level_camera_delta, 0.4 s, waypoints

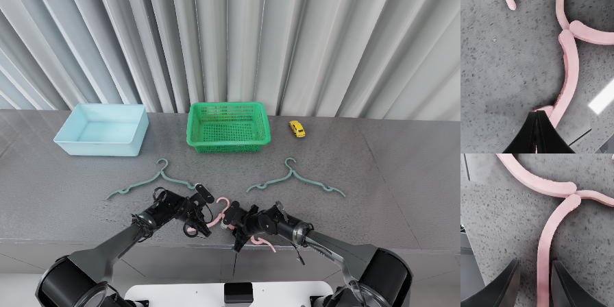R 34 773 281, -40 90 19, 44 0 90, 27. L -95 749 308, 22 96 20, 69 -1 -72, 0. Camera 788, 1 78 63, 100 -2 0

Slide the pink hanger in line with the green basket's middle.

R500501510503502501482 L501502500500501501500
